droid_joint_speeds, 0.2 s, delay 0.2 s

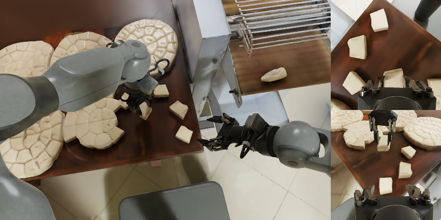R joints 36 8 -95 135 78 -28 9, 374 -116 118, 43 51 -74, 76 -64 0, 75. L joints 135 77 -75 -79 -30 -5 56, 494 56 64, -10 -7 -99, -62 78 1, 40. Camera 138 47 947, 36 -6 -93, -17 -98 0

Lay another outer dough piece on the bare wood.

[0.00, 0.00, 0.00, 0.00, 0.00, 0.00, 0.00, 0.16, 0.01, -0.01, -0.01, -0.01, 0.02, 0.01, 0.00, 0.56]
